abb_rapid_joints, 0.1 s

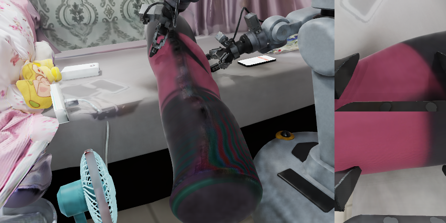R joints -39 78 -52 89 23 -13 4, 282 320 51, 28 88 -39, 95 -30 2, 98. L joints 40 23 43 -130 -149 -28 -13, 317 475 147, 62 17 -76, 72 -52 47, 98. Camera -463 773 353, 81 -35 -48, -42 -91 -6
T_ROB_R: MoveAbsJ [-38.8,77.7,-52.2,88.6,23.2,-13.0,4.1], vmax, fine, tool0;
T_ROB_R: g_MoveTo 98.4;
T_ROB_L: MoveAbsJ [40.3,22.9,42.9,-130.2,-149.2,-27.5,-13.3], vmax, fine, tool0;
T_ROB_L: g_MoveTo 98.1;

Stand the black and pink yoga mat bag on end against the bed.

T_ROB_R: MoveAbsJ [-38.2,78.7,-55.3,89.1,17.8,-10.9,6.0], vmax, fine, tool0;
T_ROB_L: MoveAbsJ [39.8,26.5,52.5,-130.3,-151.8,-27.8,1.3], vmax, fine, tool0;
T_ROB_L: g_MoveTo 98.4;
